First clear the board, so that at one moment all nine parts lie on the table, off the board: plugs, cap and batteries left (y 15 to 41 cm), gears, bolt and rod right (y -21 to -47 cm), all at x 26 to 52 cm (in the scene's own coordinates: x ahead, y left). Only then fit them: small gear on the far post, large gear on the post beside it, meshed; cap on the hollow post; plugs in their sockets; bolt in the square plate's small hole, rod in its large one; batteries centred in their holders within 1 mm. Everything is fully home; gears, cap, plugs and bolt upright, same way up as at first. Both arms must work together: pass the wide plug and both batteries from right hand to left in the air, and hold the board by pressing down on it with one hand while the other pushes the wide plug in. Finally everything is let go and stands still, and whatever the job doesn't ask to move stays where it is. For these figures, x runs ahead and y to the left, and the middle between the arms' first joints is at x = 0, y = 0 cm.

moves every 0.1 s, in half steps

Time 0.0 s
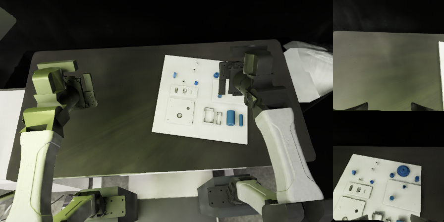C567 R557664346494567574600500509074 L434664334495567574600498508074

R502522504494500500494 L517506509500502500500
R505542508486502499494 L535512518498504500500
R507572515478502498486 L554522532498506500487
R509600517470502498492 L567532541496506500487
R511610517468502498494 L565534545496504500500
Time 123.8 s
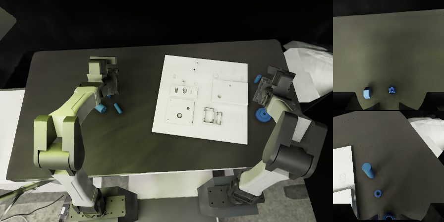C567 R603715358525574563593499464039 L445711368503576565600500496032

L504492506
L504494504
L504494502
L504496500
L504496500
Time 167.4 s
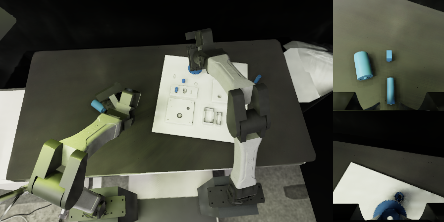C567 R533706392485577562597499524030 L453711341458567561582500557032

L502494504
L502494504
L502494504
L502494504
L502496504
hold
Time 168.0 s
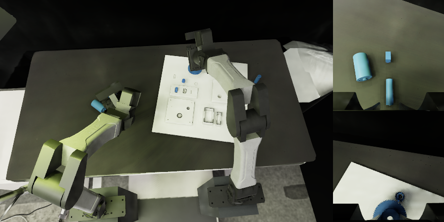C567 R532706392485577562597499525030 L454711342459567561583499556032

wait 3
R500502502 L496504504
R500506502 L493508508
R500510502 L491512511
R500514502498500500490 L493512516
R500518502 L497510520
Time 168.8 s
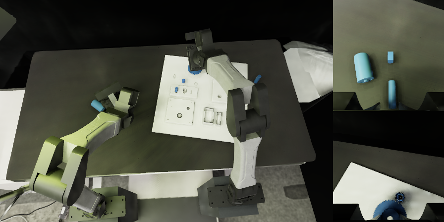C567 R532707392485577562597499525030 L452713342458568560582501557032

R500518502496500500490 L496508522
R500514502 L496506522
R500510502 L496506522
R500504504 L498506522
R500506502 L499506520
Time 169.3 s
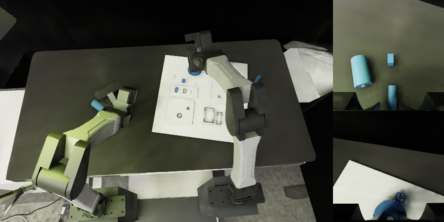C567 R532709392485577561597499525030 L450715344458568560582501557032

R500508504 L499504520
R500508504 L497502518504500500500
R500510504 L499502518
R500510504 L499502516
R500508504 L499502512
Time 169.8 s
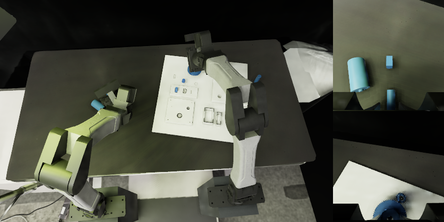C567 R532710393485577562597499525030 L450717346458568560582501557032

R500508504 L499500510
R500504504 L501498508
L501498508
L501498508
L501498508
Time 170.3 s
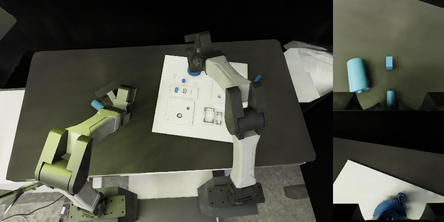C567 R532711393485578561597499525030 L450717347458568560582501557032

L502498506
R500496502 L502498504
R500496502
R500496500
hold
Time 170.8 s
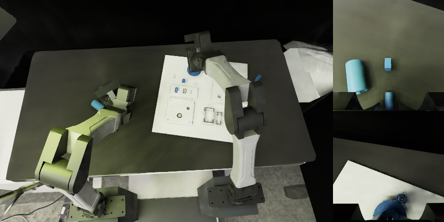C567 R532711393485578561597499525030 L450717348458567561582500557032

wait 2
R502500496
R502502494496500500490
R502508494
R502510494
R502514498
R502518498
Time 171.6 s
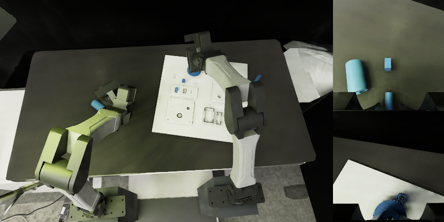C567 R532711393485578561597500525030 L450717348458567561582500557032

R502520498496500498490
R502522498
R502518498
R502512498
R502508498
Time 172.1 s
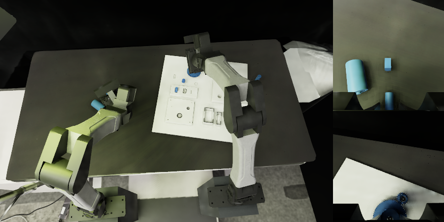C567 R532713393485579560597500525030 L450717348458567561582500557032

R502508498
R502508498
R502508498
R502508498
R502506498
R502506498
R500506498
R500504498
R500504498
R500504498
R500504498
R500504498
R500504498
R500504498
R500504498
R500504498
R500504498
R500504498
R500504498
R500504498
R500504498
R500504498
R500498498
R500490500502500500490
R500490500502500500517 L498500500500500500468
R500492500502500500517 L498500500500500500468
R500492500502500500517 L500500500500500500482
R500490500 L500500500500500500489
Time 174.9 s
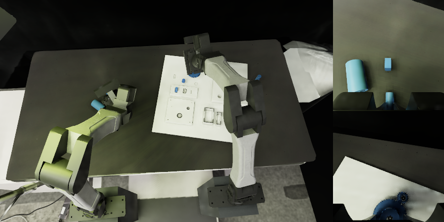C567 R532714393485579559597499525047 L450717348458567561582500557012

R500486502 L500500500500500500489
R500486502 L500500500500500500489
R500486502
R500470502 L500480500
R500454502502500500500 L500460498
R510418499 L508422499
R520380495500504500500 L516388497
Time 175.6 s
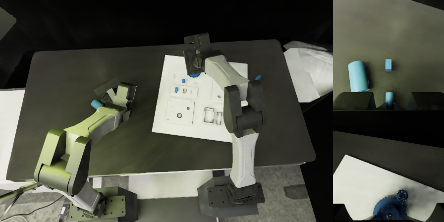C567 R532712391486581557597499525047 L450712348457568559582502557012

R545380489502510502500 L541394493504508498490
R568392477504516502500 L563420486502512498490
R587418464502522502500 L578460473496518500490
R597448457500526502493 L582488468492518501490
R593470454496526502493 L580492472494516502490
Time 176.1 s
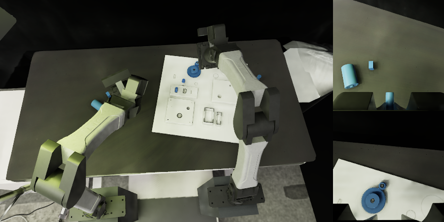C567 R545700387491581558599500516039 L463699347465568565588500548012

R585478456496524502500 L580492480496514500490
R585470460498524500500 L583494484498514500490
R587464462502524500500 L583498484498514500490
R587458464504526500500 L583500484496514500490
R589462464504526500500 L583498484498514500490
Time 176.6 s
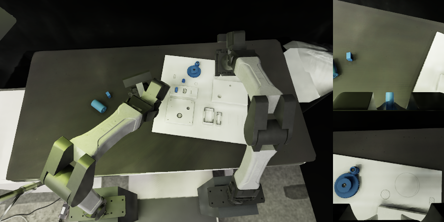C567 R561702379499584554600500502040 L481698344474569567593500536012

R589466466504526500500 L585496486498514500490
R585470464502524500500 L583498484498514500490
R585474462502524500500 L585498486498514500490
R585474462502524500500 L585500484498514500490
R583476462502524500500 L583500484498514500490
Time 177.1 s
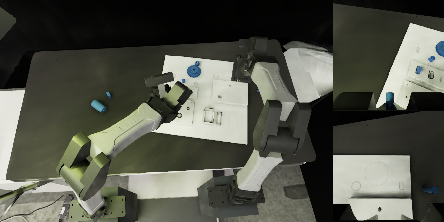C567 R577702372506586551599500489040 L497697342482570569597500526012

R572474469502520498500 L583502484498514500490
R560476472504516498500 L585504484498514500490
R548474477504514498500 L583504484498514502490
R544474479504512498500 L585506484498516502490
R547472483504512498500 L587506482498516500490
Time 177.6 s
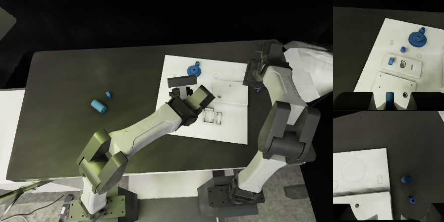C567 R589704366511587548597500477040 L517697340490570571599500514012

R547474481504512498500 L583506482498516500490
R541476483504510498500 L585508482496518500490
R533480486504508498500 L588508480496520502490
R529480492504506496500 L588510480496520502490
R526480494506506496500 L590512478494520502490
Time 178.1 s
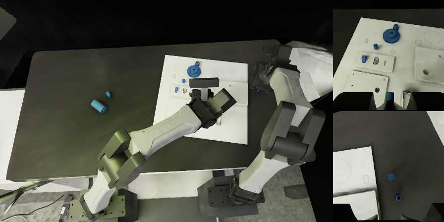C567 R595705363514588546596500471040 L535697339499570572600499503012

R530482494506506496500 L590514476494522502490
R532484494506506496500 L586514476494522502490
R528484504506506496500 L580520476494522504490
R521486514508504497500 L572524475494520504490
R515486517508502497500 L558526478494518506490
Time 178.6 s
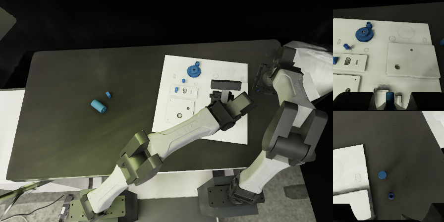C567 R599706362515588545595499469040 L552698337508570571600498491012

R513492519508502497500 L535536480494512506490
R513496517506502496500 L519542483494508506490
R513498517506502498500 L511542487496506504490
R513500513 L511536489496504502490
R511498513 L511536489
